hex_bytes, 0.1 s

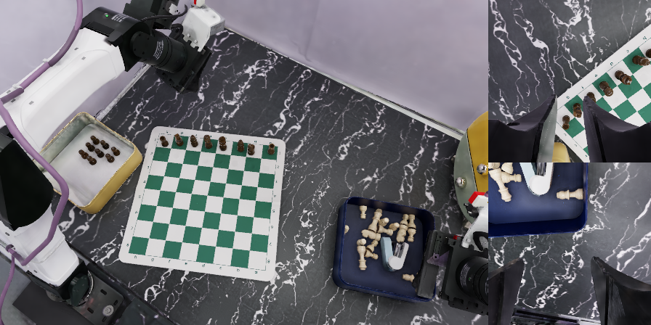R 321 611 45, 8 95 31, 97 0 -26, 69. L -115 601 451, 42 82 40, 69 0 -73, 27. Camera 768, -1 92 40, 100 1 0

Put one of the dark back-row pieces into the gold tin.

8008008008008008003F28AE94E8957E083B85AB5A
